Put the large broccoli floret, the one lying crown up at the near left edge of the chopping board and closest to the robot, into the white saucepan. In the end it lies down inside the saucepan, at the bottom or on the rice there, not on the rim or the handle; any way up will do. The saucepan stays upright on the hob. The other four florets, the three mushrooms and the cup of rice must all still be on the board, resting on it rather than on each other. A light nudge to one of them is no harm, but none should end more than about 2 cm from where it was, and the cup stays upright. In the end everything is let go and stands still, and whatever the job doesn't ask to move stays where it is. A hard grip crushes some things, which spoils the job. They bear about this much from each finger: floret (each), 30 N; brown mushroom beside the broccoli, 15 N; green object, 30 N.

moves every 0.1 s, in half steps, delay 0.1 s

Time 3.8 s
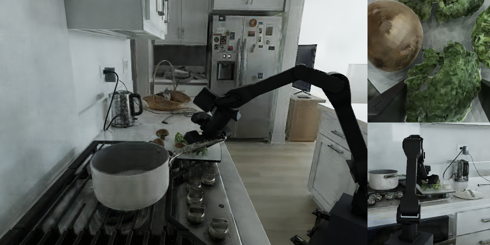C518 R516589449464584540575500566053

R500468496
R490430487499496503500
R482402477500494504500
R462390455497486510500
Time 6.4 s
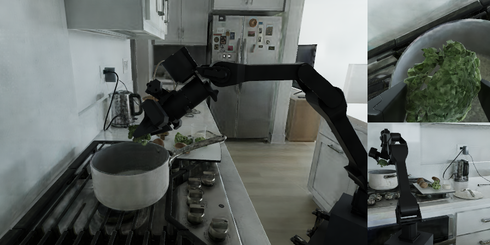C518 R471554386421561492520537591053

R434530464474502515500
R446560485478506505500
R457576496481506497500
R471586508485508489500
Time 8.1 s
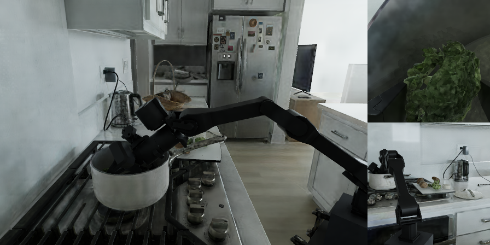C518 R455583384421560486530558576057

R502502499500500500514
hold
hold
hold
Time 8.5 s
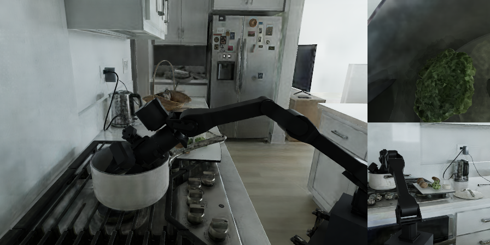C518 R456583384421560486530558576074

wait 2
R499482498501498504500
R500466500502498506500
R502438495506498510500
R506416493509496516500
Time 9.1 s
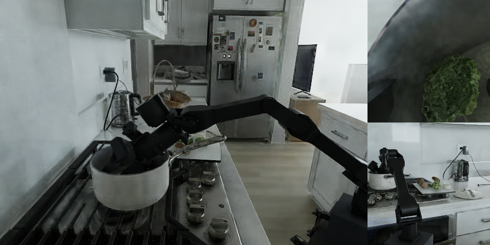C518 R456578384420558486529558576074

R514400492511494517500
R522396491513494516500
R536402494518494508500
R549414498522494502500
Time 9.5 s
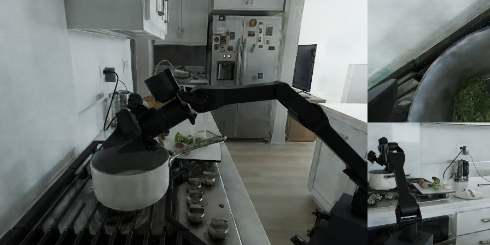C518 R458559382414550487519555581074

R566454514527494487500
R577492530531496475500
R564510535524500475500
R545512531517502482500
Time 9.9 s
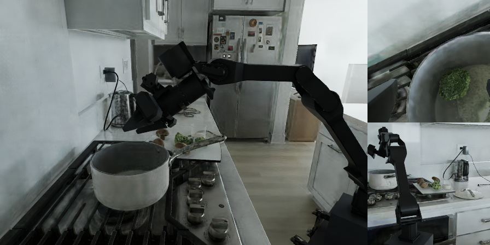C518 R471550386420560493520537591074

R521506515506500493500
R507504506
R500500500
hold
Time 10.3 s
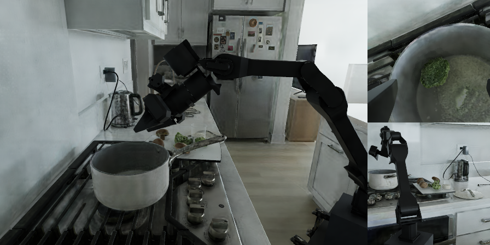C518 R475551389423564497522531592074

hold
hold
hold
hold
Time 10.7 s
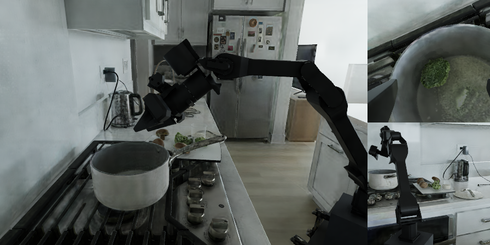C518 R475551389423564497522532592074

hold
hold
hold
hold
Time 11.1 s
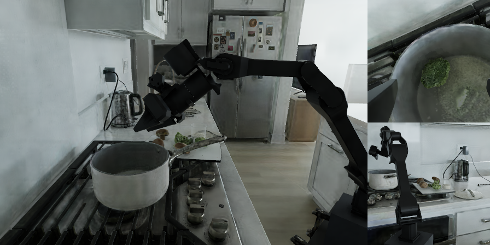C518 R475551389423564497522532592074

hold
hold
hold
hold
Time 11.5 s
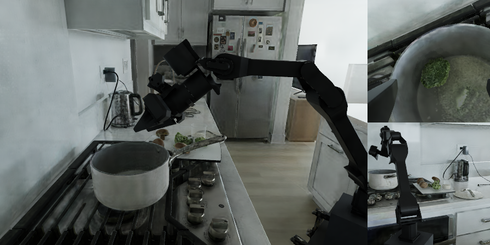C518 R475551389423564497522532592074

done
